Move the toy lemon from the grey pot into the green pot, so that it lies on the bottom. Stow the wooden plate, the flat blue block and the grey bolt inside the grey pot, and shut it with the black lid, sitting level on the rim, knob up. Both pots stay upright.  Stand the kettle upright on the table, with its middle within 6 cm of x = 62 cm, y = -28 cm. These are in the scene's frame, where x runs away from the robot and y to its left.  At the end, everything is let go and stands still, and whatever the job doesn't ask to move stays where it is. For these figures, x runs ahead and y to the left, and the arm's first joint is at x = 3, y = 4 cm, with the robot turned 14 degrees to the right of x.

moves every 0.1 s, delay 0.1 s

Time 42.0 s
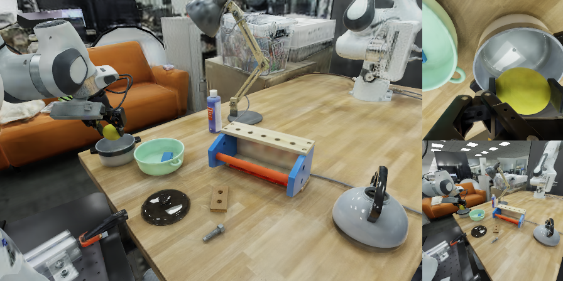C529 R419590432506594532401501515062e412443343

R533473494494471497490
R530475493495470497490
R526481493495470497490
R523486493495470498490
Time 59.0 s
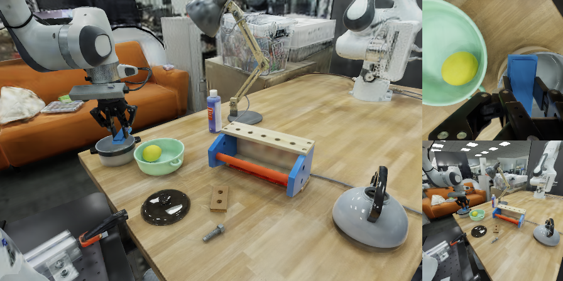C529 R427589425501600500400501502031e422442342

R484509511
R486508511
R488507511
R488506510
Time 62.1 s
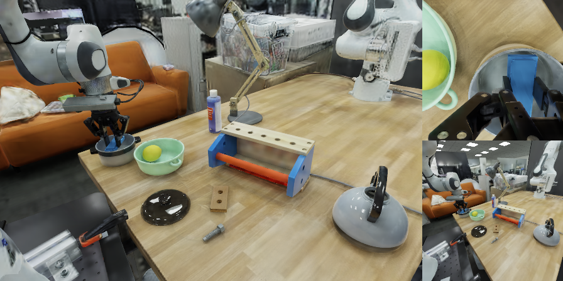C529 R419598428500600498400500502031e420448350

R500518507
R500515507
R500513507
R500513506
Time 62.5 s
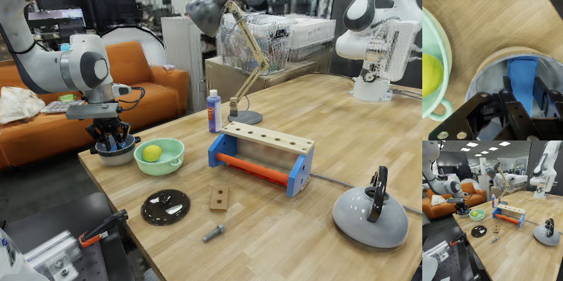C529 R418604428500600498400500502031e420451354

R500514506
R500514506
R500514506
R500511506
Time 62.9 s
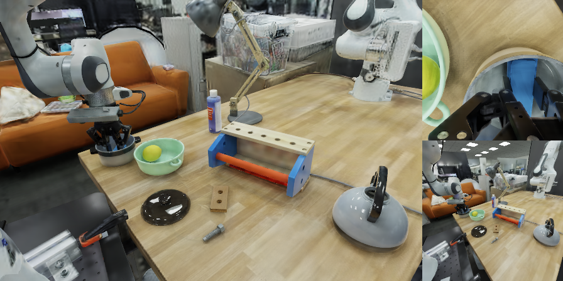C529 R418606428500600498400500501031e420452356

R500508506
R500506506
R500504505
R500504504
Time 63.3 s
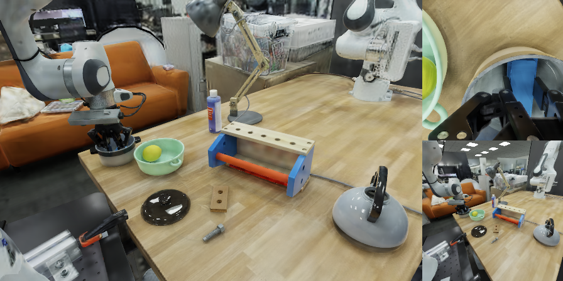C529 R418608429500600498400500502031e420454357

R500503502
hold
hold
hold
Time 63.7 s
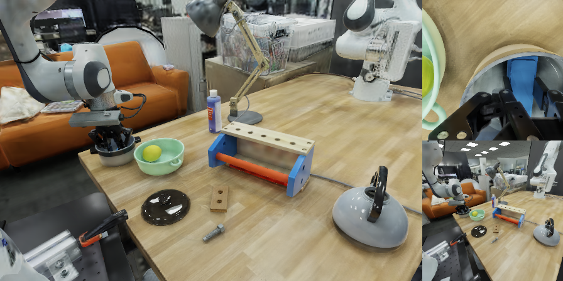C529 R418609429500600499400500502031e420454358

hold
hold
R500499499500500500514
R500499499500500500513
R500499499500500500513
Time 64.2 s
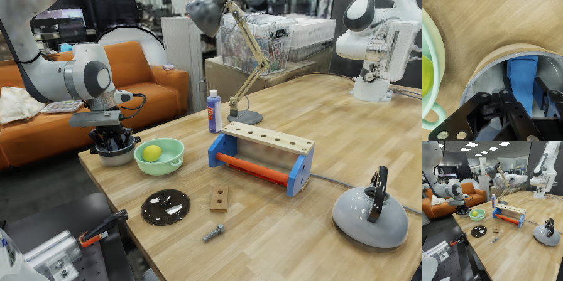C529 R418609430500600500400500502031e420454358

R500499499500500500506
R500484499
R500469499
R503456497
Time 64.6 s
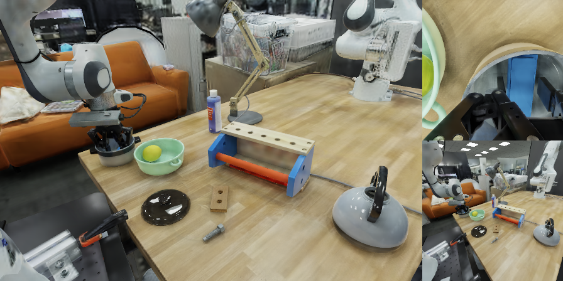C529 R418608430500600500400500502044e420454357

R506447492
R518452480
R528460470
R535470463498500500500
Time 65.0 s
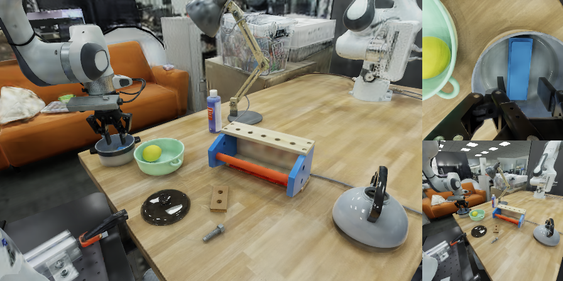C529 R421597432500600502400500503044e421448351

R539479459498499501517
R541484458498499501517
R541486459498499501514
R527488469498498501505
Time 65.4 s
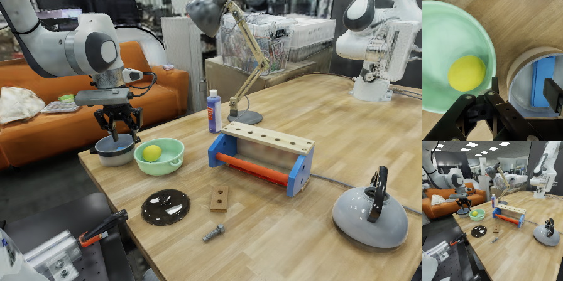C529 R432592424501600501400501506058e424443343

R526490470
R527491470499498501500
R533492466
R526493472
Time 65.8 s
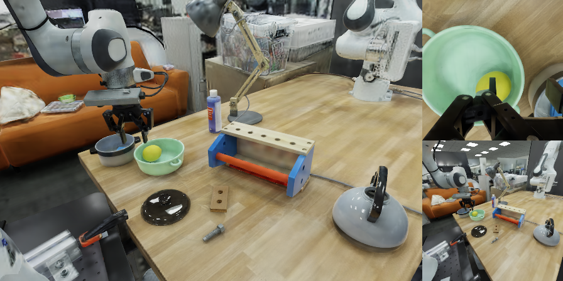C529 R442590417501600500400501506061e426441339

R528494472
R529495472501499502500
R534496470
R538498468
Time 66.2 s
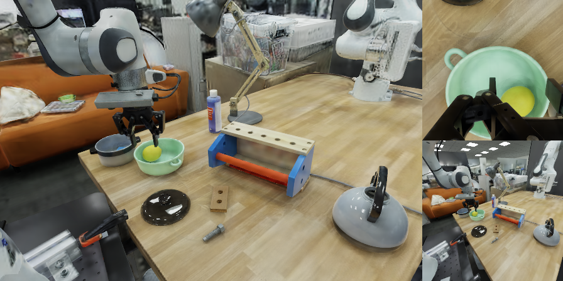C529 R451590410501600499400501507061e429439336

R539500467502499501500
R539501467
R525499476
R524500477501499502500
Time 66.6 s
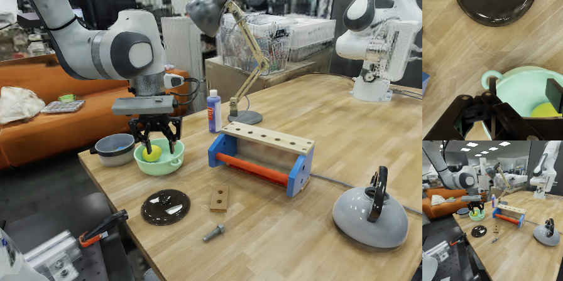C529 R464592401501600499400501508061e432439334

R526501477
R532504473502499501500
R537507470
R539511469501500501500
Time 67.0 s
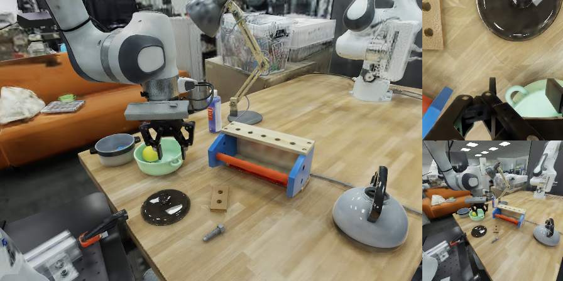C529 R473593395501600499400501509061e435439333

R538513470
R526511480
R526513481
R528515481
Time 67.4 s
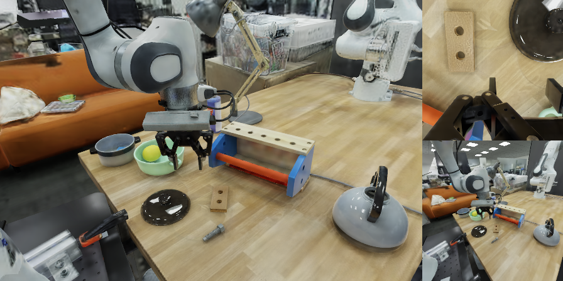C529 R483596387500600499401501510061e440440332

R532516480501499501500
R528514484
R526513486
R522512490
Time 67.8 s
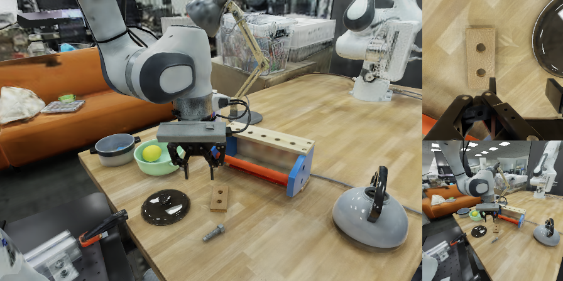C529 R491599380500600499401500511061e444441333

R520511492
R518510493
R515509495
R513507496
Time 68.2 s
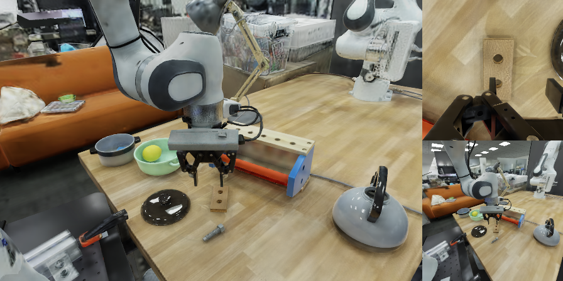C529 R496602377500600499401500511061e447443334

R511507497
R510506498502499500500
R509506498
R509506498
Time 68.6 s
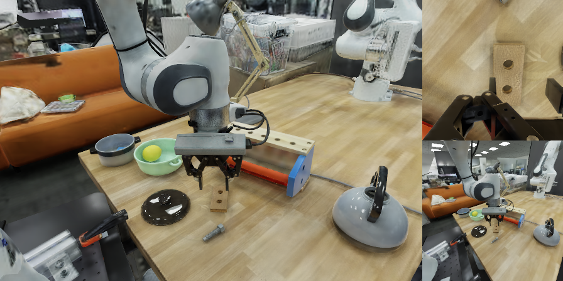C529 R499603375500600499401500511061e449444335

R507505499
R505503500
R503502501
R502502502
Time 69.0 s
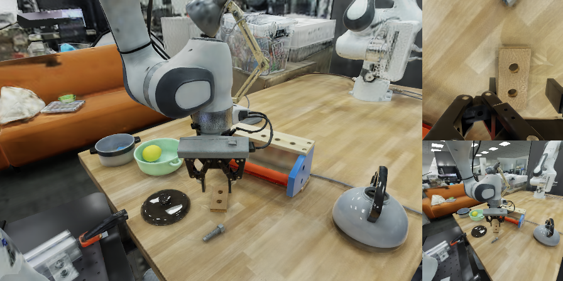C529 R501604374501600499401501512061e450445335

R502502502
R502502502
R502501501
R502501500
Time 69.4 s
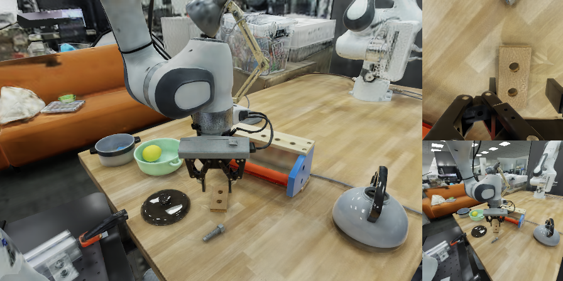C529 R501604375500600500401500511061e451445335

hold
hold
hold
hold
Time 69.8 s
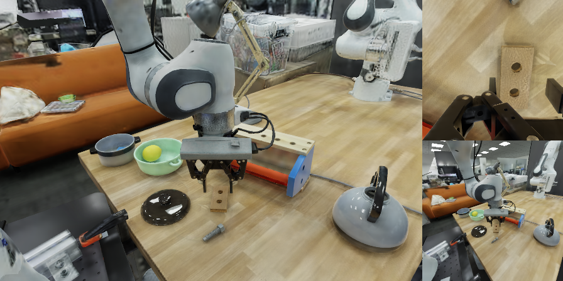C529 R501605375500600500401500510061e451445335

hold
R500505501
R501510501
R502513501
R502514501
R503514501499501500500
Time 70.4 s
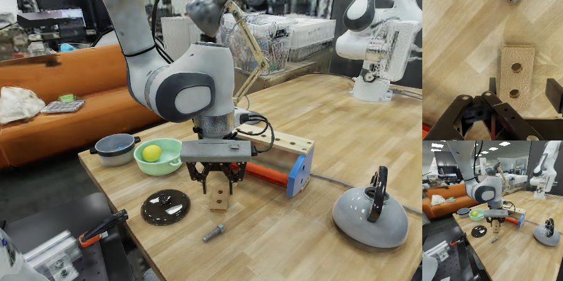C529 R501607375500600500401500510061e452447337

R503512501
R502511502
R502511502
R501508501
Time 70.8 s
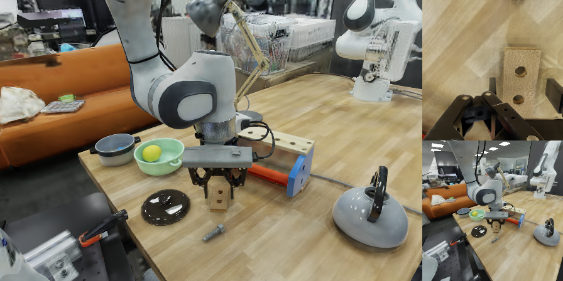C529 R502610375500600500401500510061e454449339

R501505501
R501502500
hold
hold
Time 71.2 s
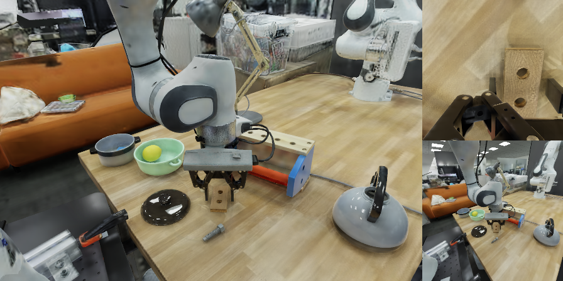C529 R502612375500600500401500511061e456450340

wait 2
R500500500500501500460
R500499500500501500460
R500499501500501500460
R499499501500501500460
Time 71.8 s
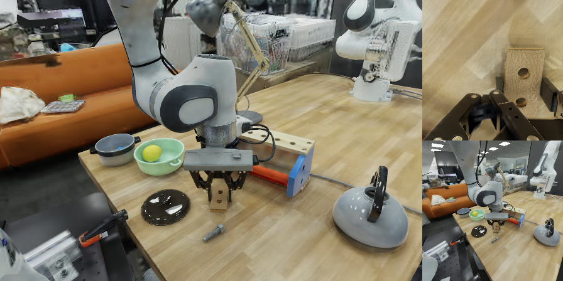C529 R502612375500600500401500511044e456450340

R499499500500501500460
R499499500500501500460
R499477500500501500460
R499454500
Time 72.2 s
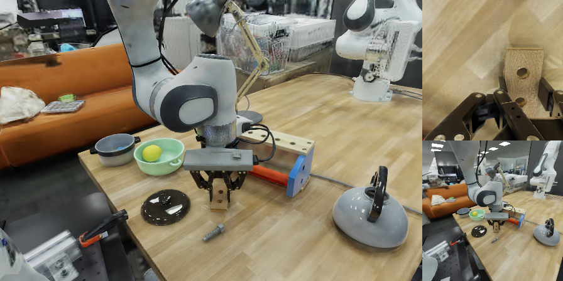C529 R502612375500600500401500511040e455450339

R499433499
R496417497
R492433494
R488456491
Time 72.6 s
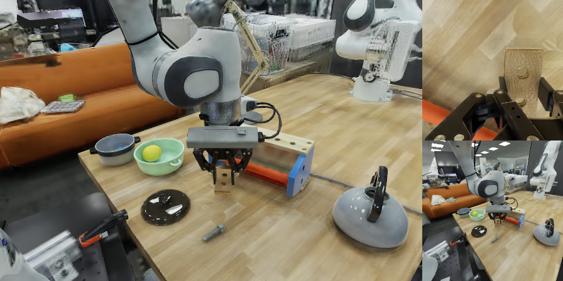C529 R505597378501600501401501512040e449443333

R486479488
R487494488497499502490
R490499489497499501490
R492499491497499501490
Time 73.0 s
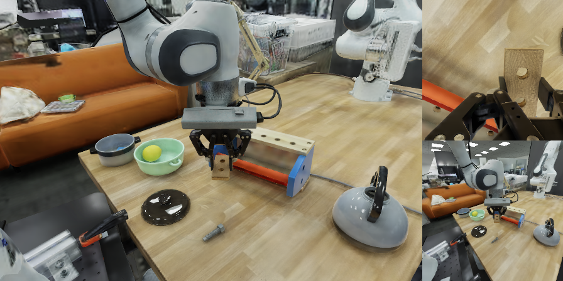C529 R504590377501600502401500512040e444439326

R494497494
R496496497
R498495499
R499496499
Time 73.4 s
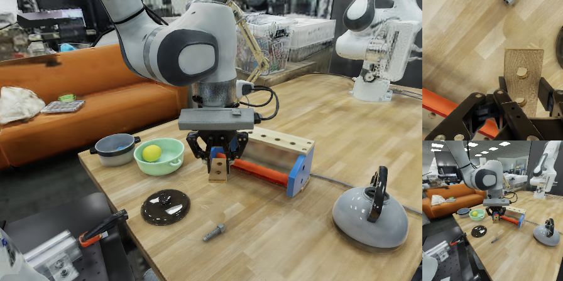C529 R502590375500600499401500511040e443438326

R500498499
hold
hold
hold
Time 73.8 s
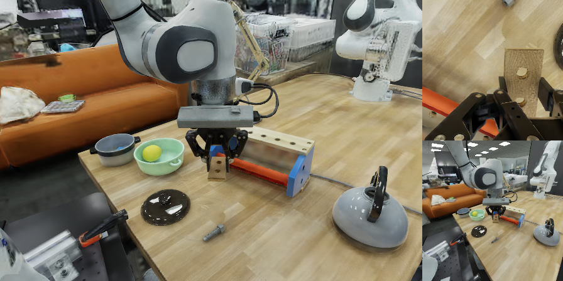C529 R502589375500600500401500511040e442438325

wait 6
R490495508
R478488516
R467482523
R471483520
R467484520
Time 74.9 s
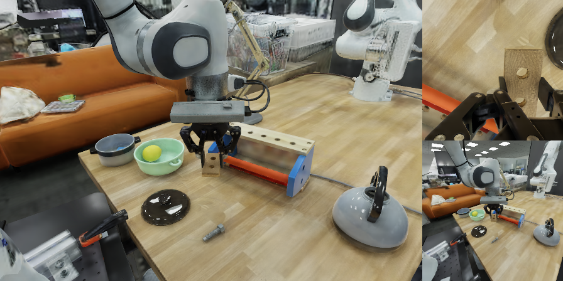C529 R497587379500600499401500511040e440437325

R465486519
R461488521
R468490516
R467492517
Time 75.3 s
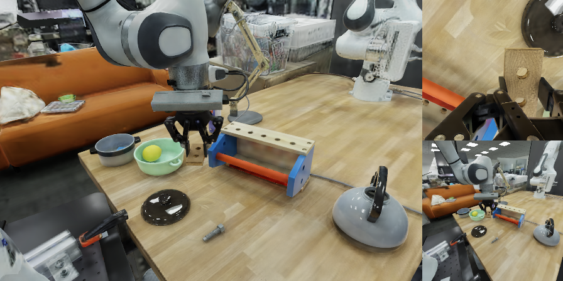C529 R488584386500600499401500511040e436436323

R466494518
R461496522
R469497517
R467498518
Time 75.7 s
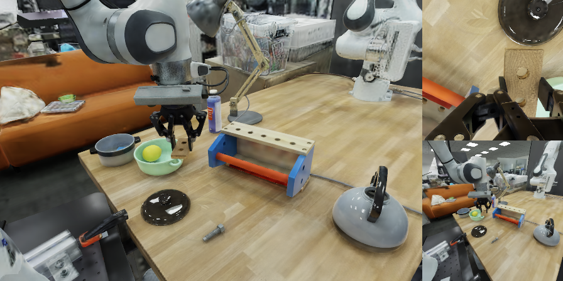C529 R478583392500600500401500511040e433435324

R467498519
R462499523
R470499519
R469500522
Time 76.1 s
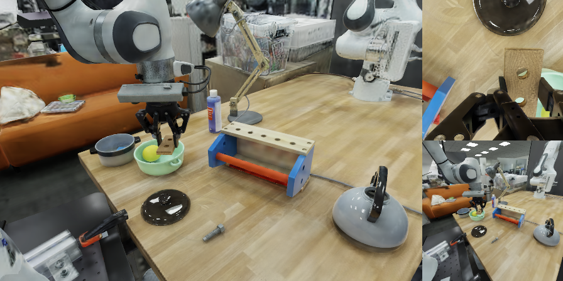C529 R468583398500600500401500511040e431435325

R469501524
R465502529
R472503524
R471506526
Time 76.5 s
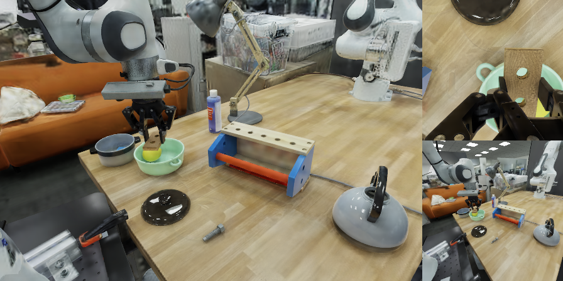C529 R458582404500600500401500511040e429435326

R470508527
R465509531
R472509526
R470511527
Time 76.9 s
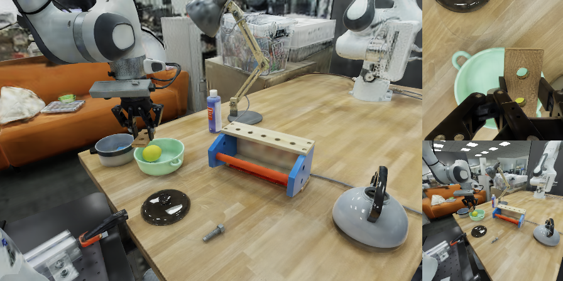C529 R449583410501600500401501511040e428436329

R468512528
R464513531
R471512526
R469514527
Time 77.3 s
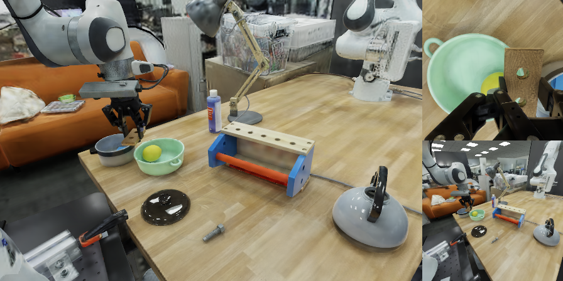C529 R440585416501600500401501511040e427438334

R469516528
R466517529
R471515526
R473515524
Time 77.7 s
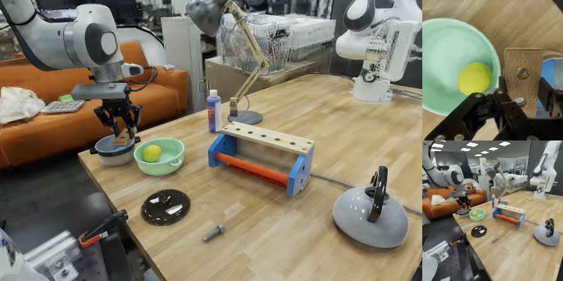C529 R431588422501600500401501511040e426441339

R478514521
R480513520
R482512518
R484511516
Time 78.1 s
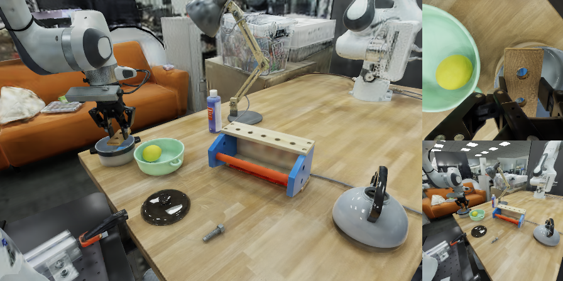C529 R425591427501600500401501511040e425443344

R486510514
R487509512
R488508511
R488508511
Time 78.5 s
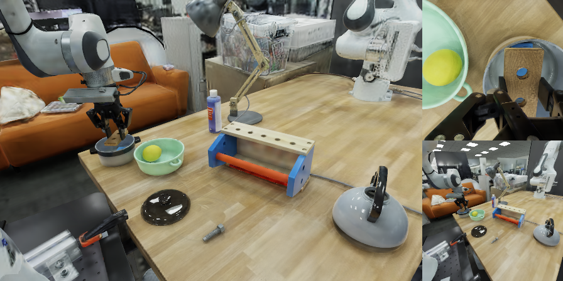C529 R422592430501600500401500511040e424445346

R488508511
R491507509
R493506507
R495505506
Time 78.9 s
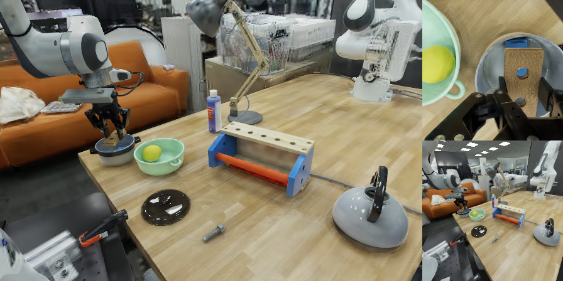C529 R420593431500600500401500511040e423446348

R496505505
R496504504
R496504504
R497503502
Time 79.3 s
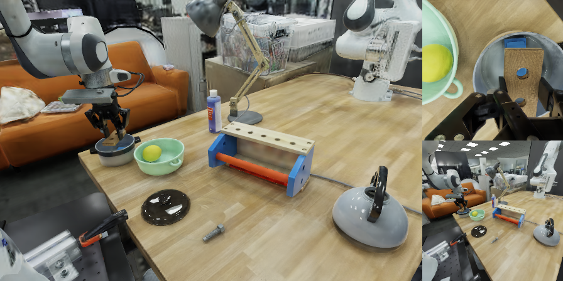C529 R419593432500600500401500511040e423447349

R499502501
hold
hold
hold
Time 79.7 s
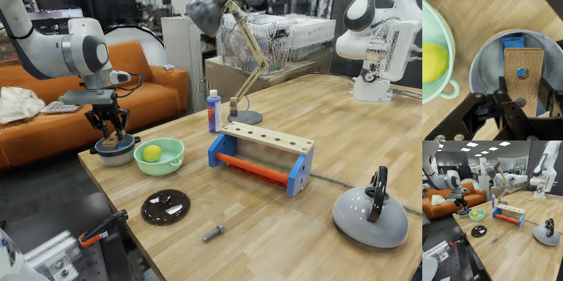C529 R418594433500600499401500511040e424448350

hold
R500509499
R500517499
R499524499
R499525502
R500523504
R500520506
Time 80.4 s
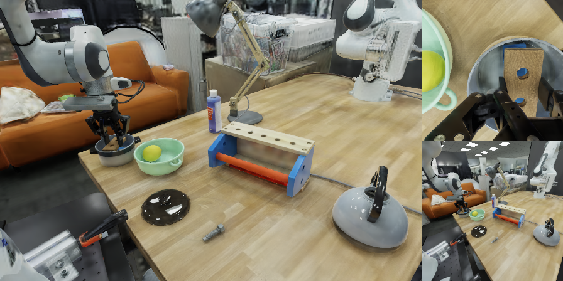C529 R418600431500600497401500511040e424450353

R501516506503500500490
R501513506503500500490
R501512506503500500490
R501512506503500500490
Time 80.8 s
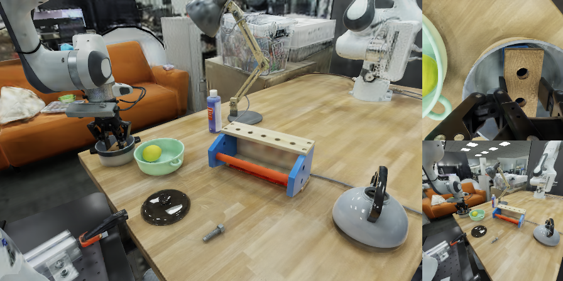C529 R418604431500600497401500511040e424452356

R502511506503500500490
R502508505503500499490
R502506505503500499490
R501503505503500499490
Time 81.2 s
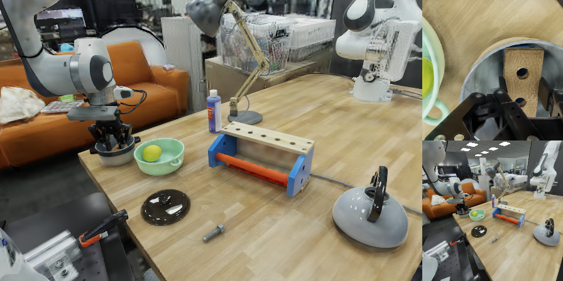C529 R418606431500600497401500511040e425454357

R501502505503500500490
R501502505503500500490
R502502504503500500490
R502502503
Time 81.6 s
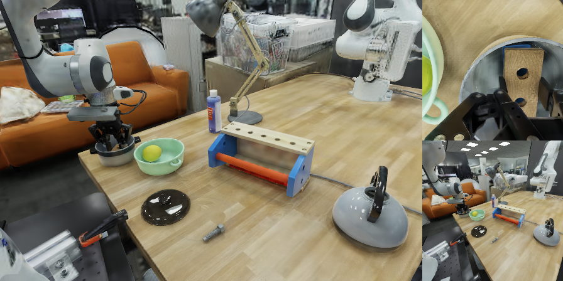C529 R418607432500600498401500511040e424454357

R501502501
hold
hold
R500500498
